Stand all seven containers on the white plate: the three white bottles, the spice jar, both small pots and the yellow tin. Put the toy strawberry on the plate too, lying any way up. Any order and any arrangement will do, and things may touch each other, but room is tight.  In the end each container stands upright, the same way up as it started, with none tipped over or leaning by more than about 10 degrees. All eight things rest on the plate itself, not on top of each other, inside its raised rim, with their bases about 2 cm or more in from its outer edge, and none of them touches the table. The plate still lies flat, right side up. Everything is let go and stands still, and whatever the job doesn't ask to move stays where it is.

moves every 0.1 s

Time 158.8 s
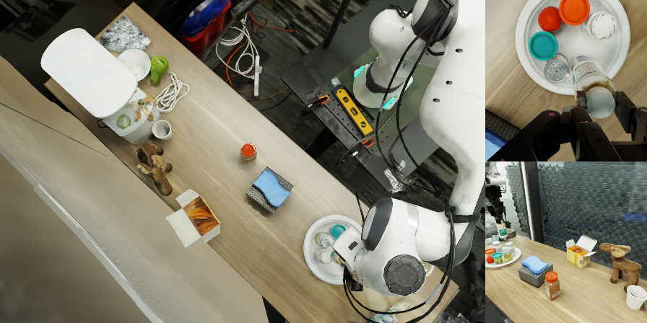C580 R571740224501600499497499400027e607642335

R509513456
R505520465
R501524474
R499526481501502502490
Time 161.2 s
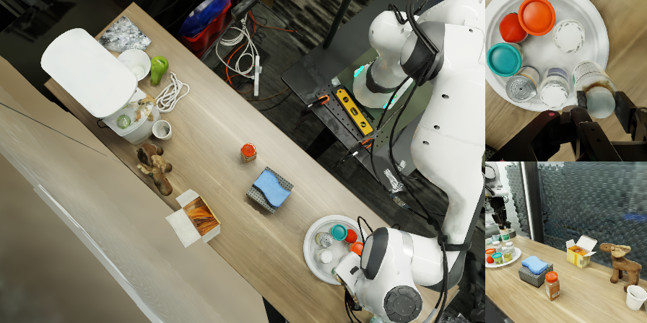C580 R573752212500600500496500400027e605650322

R501499502
R501499503
R501499503
R501499503
R501500503
R501499503
R501499503
R501500503
R501500503
R501500503
R501499502
R501499502
R501499502
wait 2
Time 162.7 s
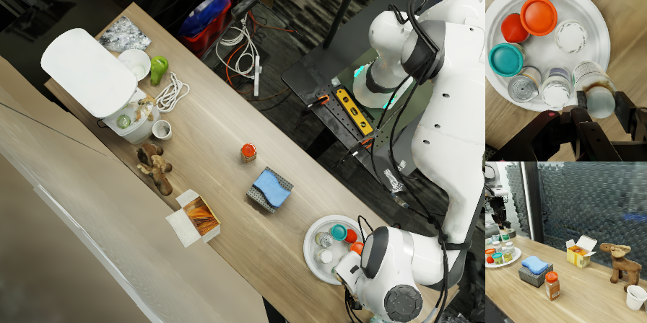C580 R574752213500600500496500400027e605650322

R500505499
R500511497499500500490
R500522498
R500531498
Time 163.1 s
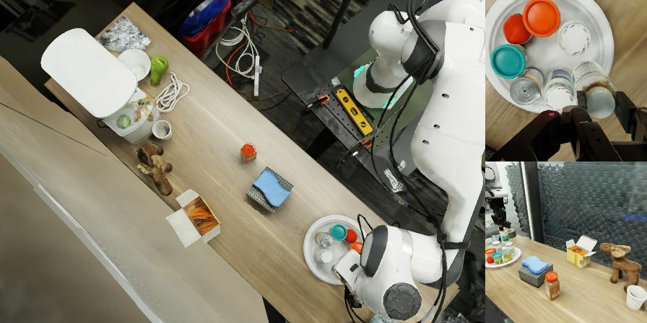C580 R574755214500600501496501400027e605650322

R499527497
R499529496
R498528495
R498527494
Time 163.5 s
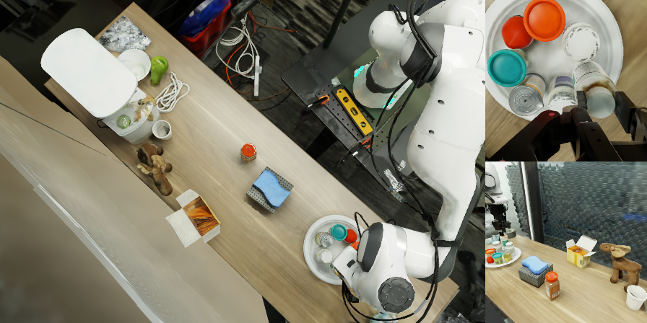C580 R575762215500600501496501400027e605650322

R497521494
R497519494
R497517494
R497516494
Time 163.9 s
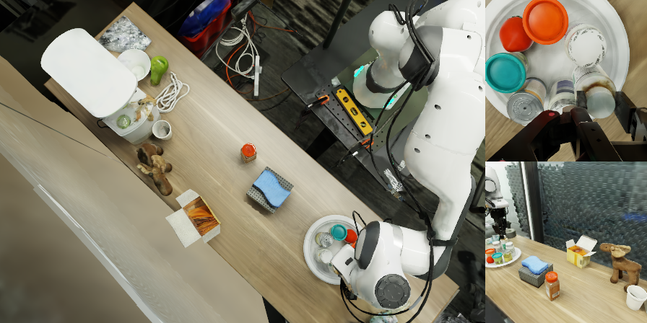C580 R575766216500600501496501400027e604651321

R497516494
R497515495
R497515495
R498513495
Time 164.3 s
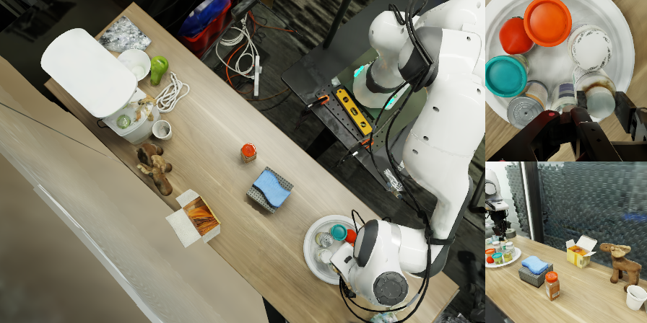C580 R575768217500600501496501400027e604651320

R498511496499500500490
R498509495
R497507493
R497507493
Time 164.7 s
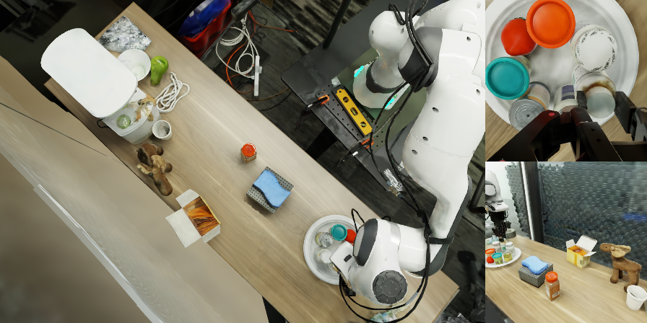C580 R575769218500600501496501400027e604651320

R497506492
R497506493
R498505494
R498503495
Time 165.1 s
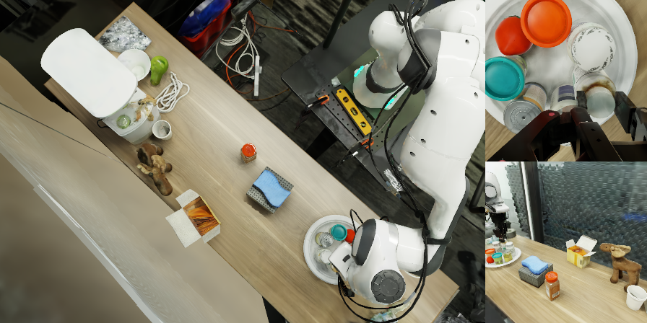C580 R575771217500600500496500400027e604652319

R499500496
R499498497
R500498498
hold
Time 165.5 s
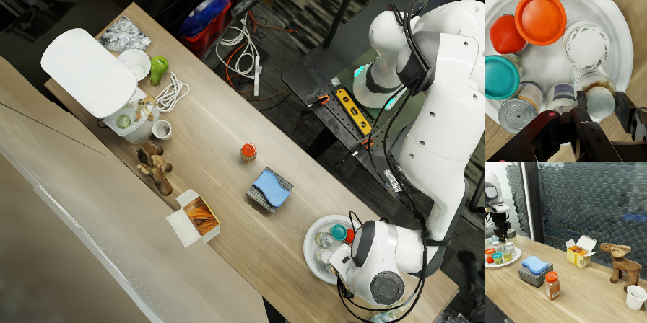C580 R574771215500600499496499400027e604653319

hold
hold
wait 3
R501500501501500500524
R501500501501500500524
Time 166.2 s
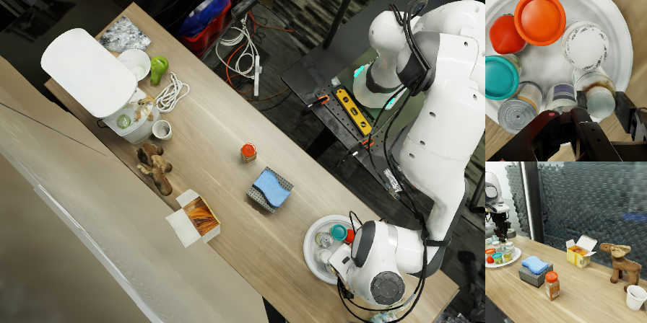C580 R575771215500600499496499400031e604653319

R501500501501500500524
R500500501501500500517
R500500502501500500509
hold
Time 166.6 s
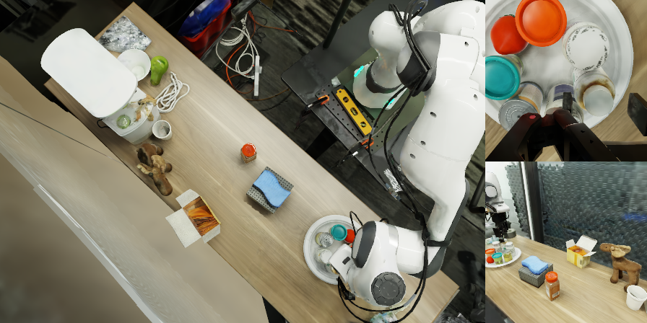C580 R575771216500600500496500400051e604653319

hold
hold
hold
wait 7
R499487501500500500516
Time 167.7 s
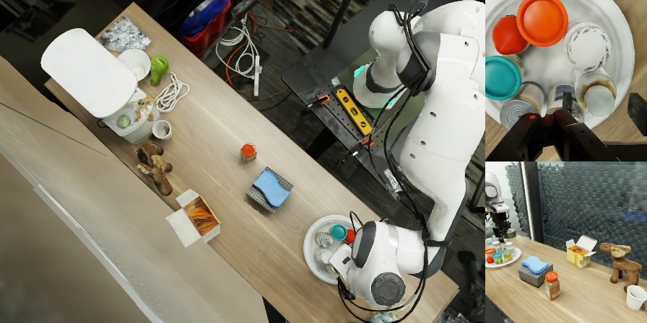C580 R575771216500600500496500400052e604652319

R498475502500500500516
R490469512500498500514
R483466524499497500505
R477468535499496500500
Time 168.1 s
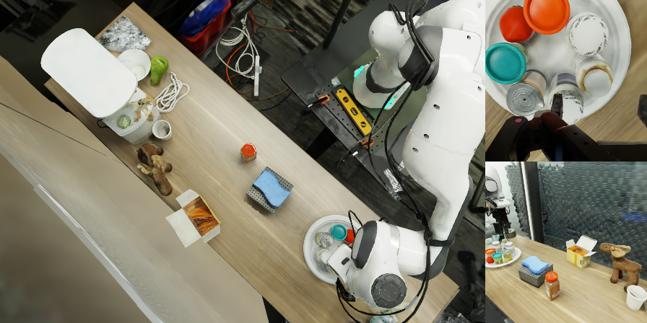C580 R571764217499600501498501400067e604651321

R483477532499497499500
R483485538500497499500
R484490542500496499500
R481493546500496499500
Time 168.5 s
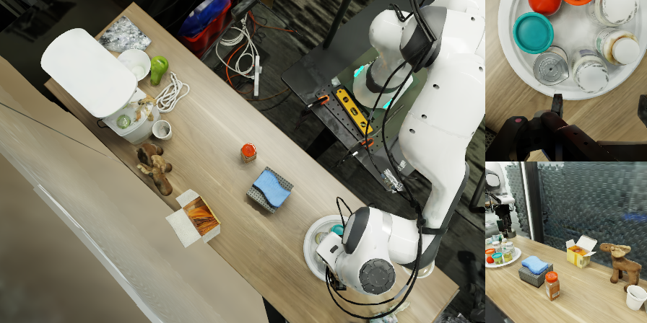C580 R565760224499600501501501400067e604647327

R486494538499497499500
R484493539498497499500
R483493540497496499500
R479494543497496499500
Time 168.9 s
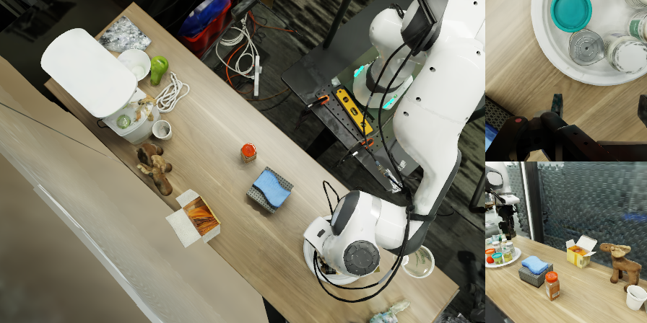C580 R557759236499600504505504400067e603644332

R485494534496497499500
R484494534496497499500
R484495535496497499500
R481495539496496499500
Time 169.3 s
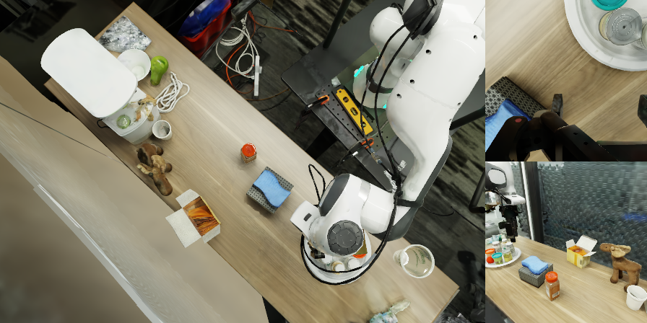C580 R550758246500600504508504400067e602641338

R486496531495497500500
R485495532495497500500
R484495534495497500500
R481495539496496499500
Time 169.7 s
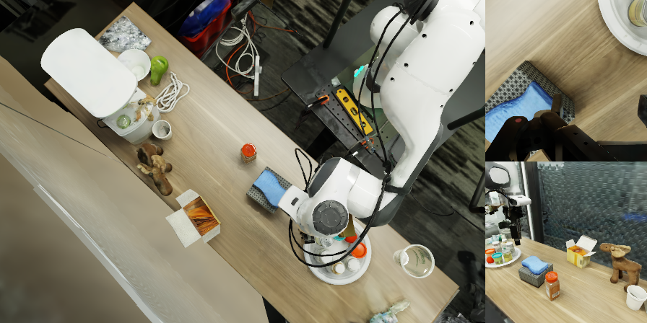C580 R543758255500600504512504401067e602640342

R485495531496497500500
R484495532495497500500
R484495533495497500500
R481495537495496500500
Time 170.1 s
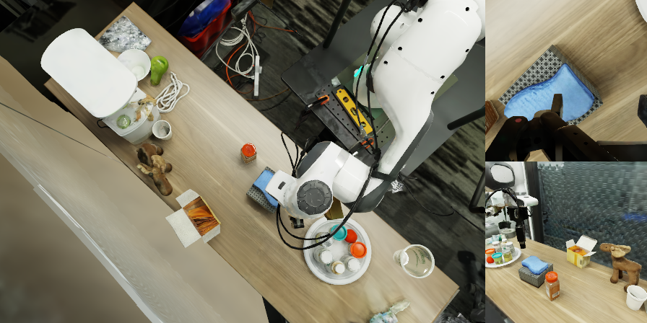C580 R536757265500600504515504401067e602638346

R486496530496497500500
R485495530496497500500
R483496531496497500500
R480496536496496500500
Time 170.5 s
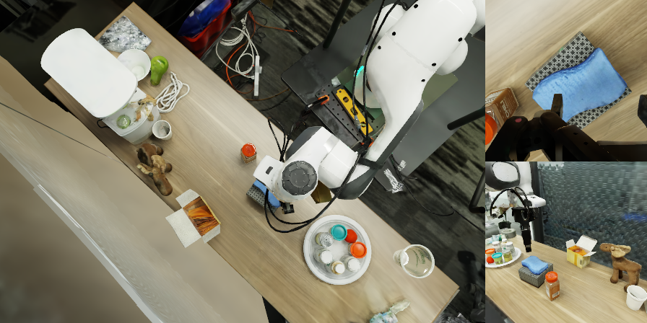C580 R529757274501600504519504402067e602637350

R485496529496497500500
R484496531495497501500
R484495532495497501500
R481495536496496501500
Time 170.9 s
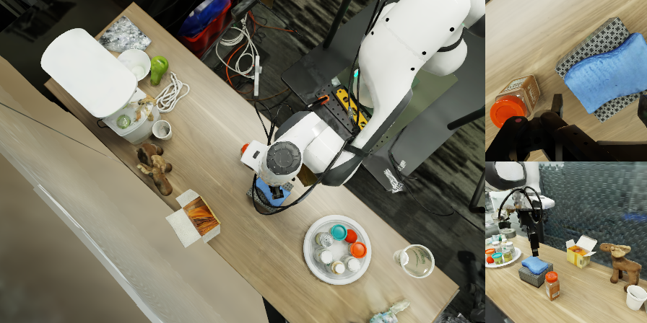C580 R522756284501600504522503403067e601637353

R486496528496497501500
R484496529496497501500
R483497530496497501500
R482497531496497501500
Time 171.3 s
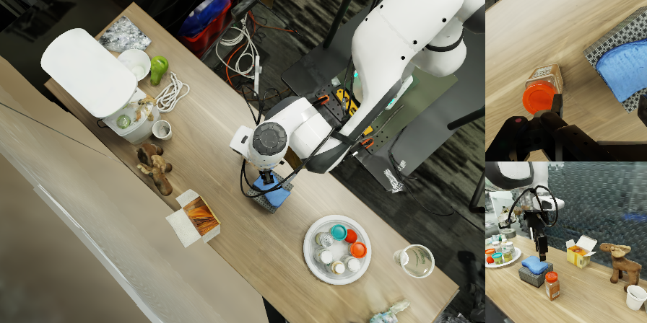C580 R515755293501600503525503403067e600636355

R485497528496497501500
R488498524496497501500
R491498519496498501500
R494499515496498501500
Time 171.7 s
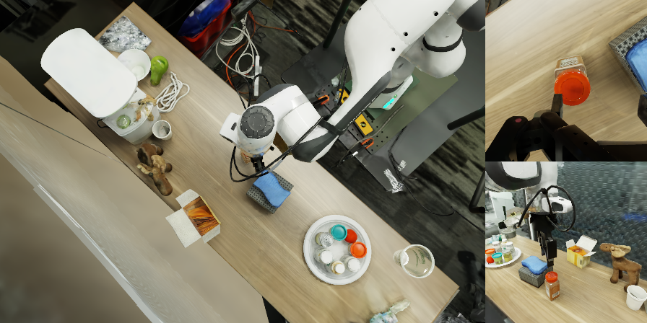C580 R510755301501600503528503404067e600636357

R495499512496498501500
R496499509496499501500
R497499508496499501500
R499499505496500501500
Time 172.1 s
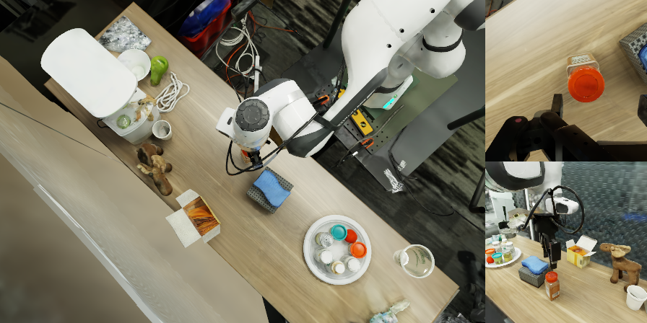C580 R508755304501600503529503404067e599636357

R499502504496500501500
R500505503496499501500
R499507503496499501500
R499507502496500501500
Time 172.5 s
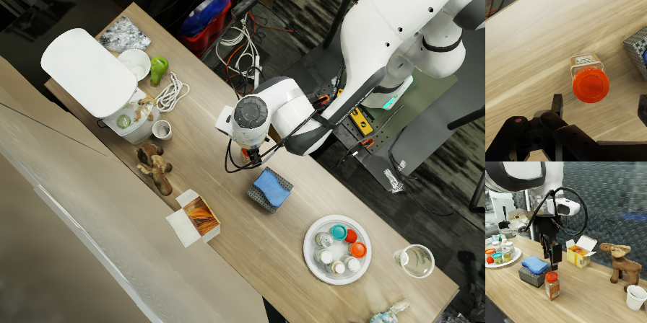C580 R508756306502600503530502405067e599636357

R499506501496500502500
R499505499497500502500
R500504499497500502500
R500503499497500502500
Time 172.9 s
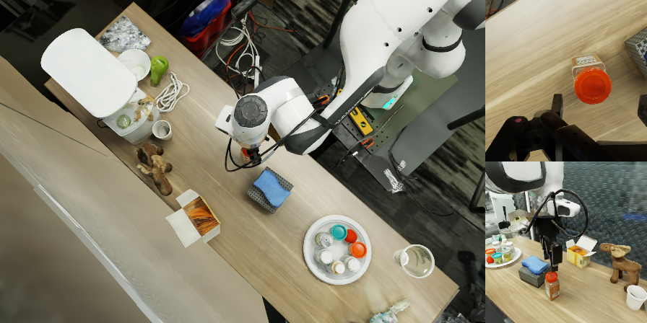C580 R507756306501600503530502405067e599636357

R499503499497500502500
R500503499497500501500
hold
hold
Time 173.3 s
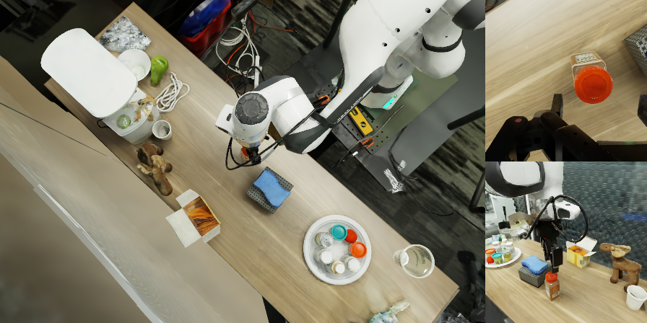C580 R507758306500600501530501405067e599636358

R502498499
R502498499
R502498499
R501498500
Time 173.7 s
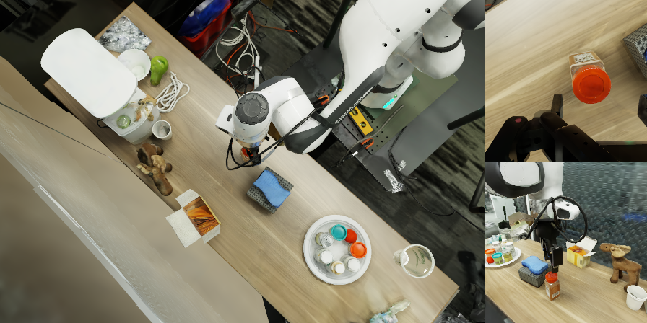C580 R507758305500600500530500405067e599636358

R501498501
R501498501
hold
hold
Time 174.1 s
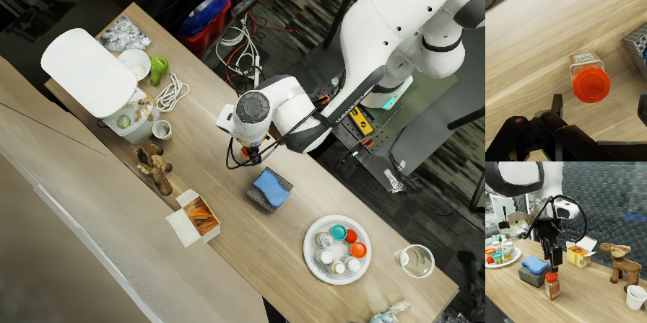C580 R507757306500600500530500405067e599636358

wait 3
R500506500
R500512500
R500520500
R498524499
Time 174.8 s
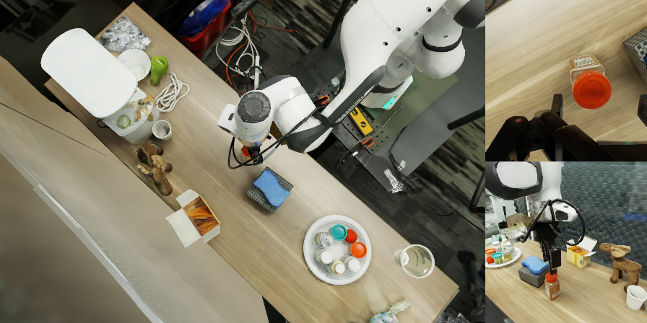C580 R509759306500600500530499405067e599636358

R496526499
R495523498
R494520498
R494517498
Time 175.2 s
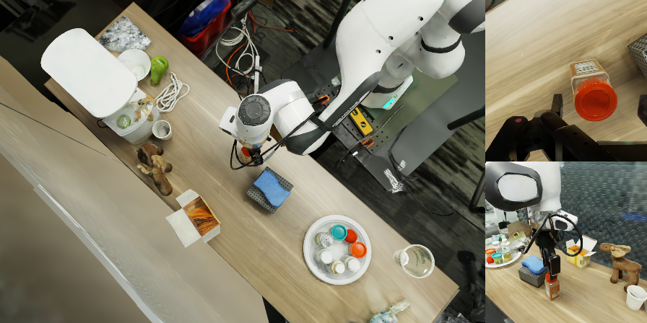C580 R509764306501600500530500405067e597637356

R494516498
R494515498
R495513497
R495513497
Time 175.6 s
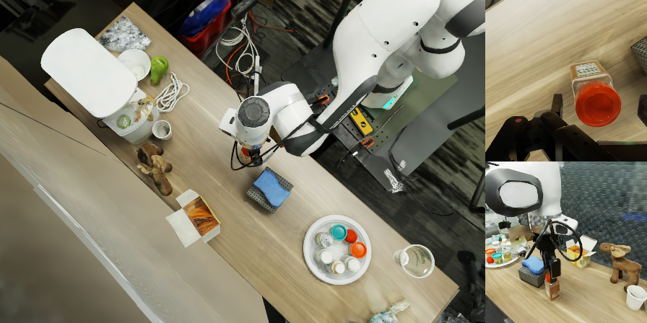C580 R509767306501600500530500405067e596638355

R495513497
R495511498
R495509498
R495507498
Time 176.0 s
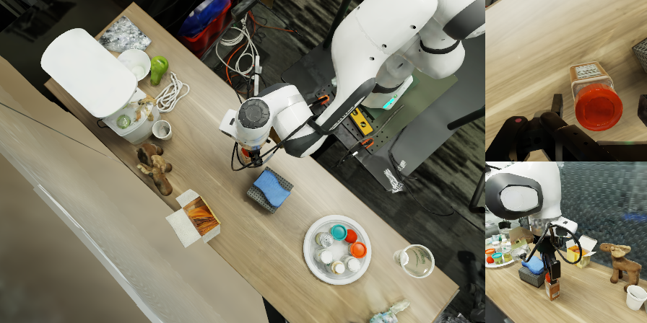C580 R509768306501600500530500405067e595638354

R495506498
R495506498
R495506498
R496504499
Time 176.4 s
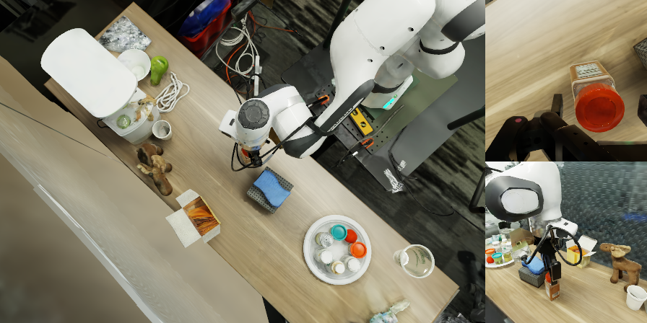C580 R508770306500600500530500405067e595638353

R496502499
R497500498
R497498498
R499498499
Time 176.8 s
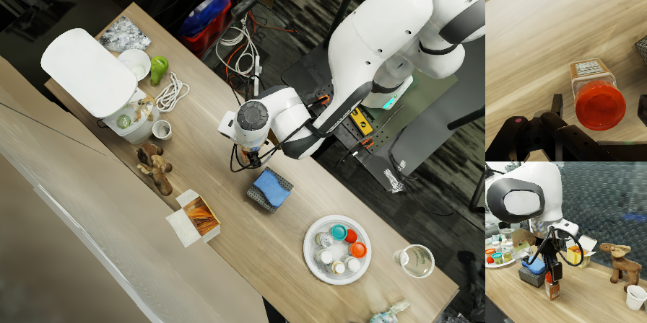C580 R507770306500600500530500405067e594639352

hold
hold
hold
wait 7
R501500501500500500460
